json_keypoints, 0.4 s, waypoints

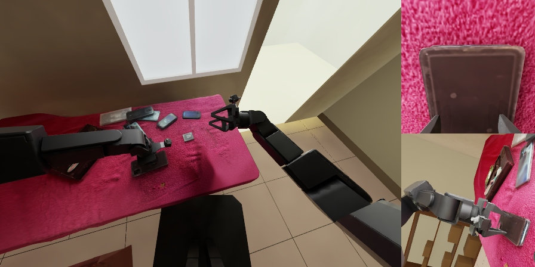R 517 -29 190, 1 100 0, 33 0 -94, 99. L 408 233 40, 1 -2 -100, -93 -37 0, 45. Base. Camera 220 24 563, 53 -1 -85, 0 -100 1
{"right": {"points": [515.9, -148.5, 190.6, 497.0, -28.4, 246.7, 536.5, -28.7, 134.3]}, "left": {"points": [406.8, 235.5, 160.2, 377.5, 220.7, 40.3, 437.6, 244.8, 40.1]}, "base": [0.0, 0.0, 0.000]}

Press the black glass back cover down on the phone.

{"right": {"points": [515.9, -148.4, 190.7, 496.8, -28.2, 247.2, 536.5, -28.6, 133.9]}, "left": {"points": [408.0, 241.3, 150.9, 379.2, 227.0, 30.9, 439.2, 251.7, 31.0]}, "base": [-0.1, 0.0, 0.001]}
